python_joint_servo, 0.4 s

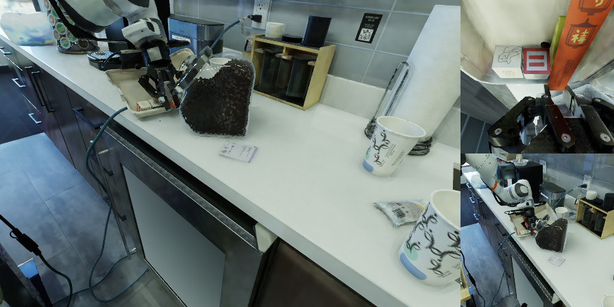R joints -18 22 14 -116 -51 123 128, 561 -171 39, -10 -57 -82, 99 -15 -1, 28. Camera 204 -677 303, 65 51 -57, 66 -75 8
arm.servo_j([-0.314, 0.389, 0.237, -2.027, -0.886, 2.155, 2.236])
arm.gripper.move(0.028)

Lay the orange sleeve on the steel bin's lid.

arm.servo_j([-0.316, 0.385, 0.237, -2.030, -0.883, 2.163, 2.234])
arm.gripper.move(0.020)
